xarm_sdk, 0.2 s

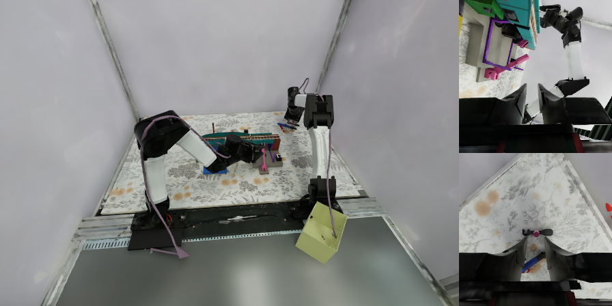R 595 -400 34, 56 -40 -73, -58 -81 0, 39. L 236 -117 137, 65 -71 -27, 28 -11 95, 28. Camera -381 67 707, 73 -6 -69, -8 -100 0
right.set_servo_cartesian([594.9, -400.1, 33.6, 179.9, -43.2, -35.4])
right.set_gripper_position(379)
left.set_servo_cartesian([235.9, -116.5, 136.6, 105.8, 7.6, 44.2])
left.set_gripper_position(274)

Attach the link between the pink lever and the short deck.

right.set_servo_cartesian([595.4, -402.2, 34.9, 180.1, -43.5, -35.9])
right.set_gripper_position(385)
left.set_servo_cartesian([235.8, -116.6, 136.6, 105.8, 7.6, 44.2])
left.set_gripper_position(283)
